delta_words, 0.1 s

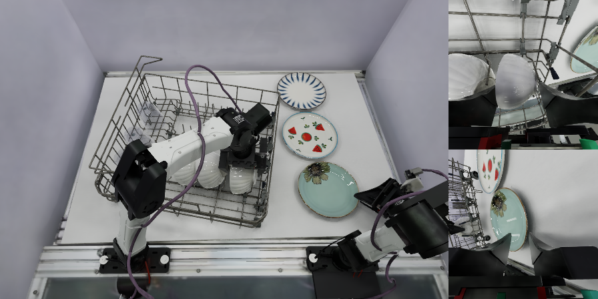R 441 808 291, -38 58 72, 70 69 -19, 41. L 63 746 354, 18 97 13, 98 -17 -14, 81. Camera 856, 0 87 50, 100 0 0

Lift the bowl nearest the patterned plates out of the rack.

R tipaway 0 open 1 L right 0 tipaway 0 close 40
